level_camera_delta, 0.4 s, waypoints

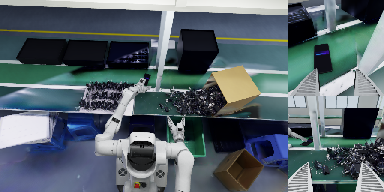R 280 1253 486, 5 38 92, 100 -2 -5, 119. L 38 1336 854, 36 68 64, 87 1 -49, 86. Camera 1422, 1 88 48, 100 -1 0

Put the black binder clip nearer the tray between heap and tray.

L569494376493543506497
